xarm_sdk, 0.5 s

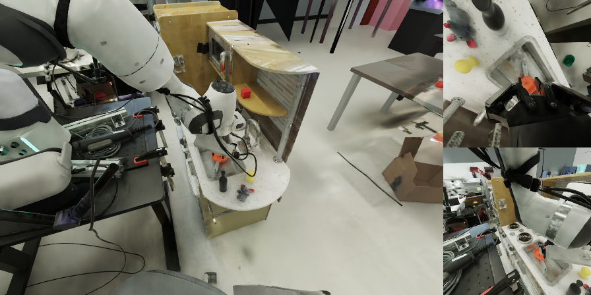R 570 -56 53, -1 15 -99, -81 57 10, 40. Camera 431 -603 662, 19 68 -71, 96 -27 0
arm.set_servo_cartesian([569.7, -55.9, 53.4, 174.3, 6.8, -125.8])
arm.set_gripper_position(387)

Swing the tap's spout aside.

arm.set_servo_cartesian([592.6, -75.6, 63.6, 164.0, 14.8, -138.7])
arm.set_gripper_position(390)
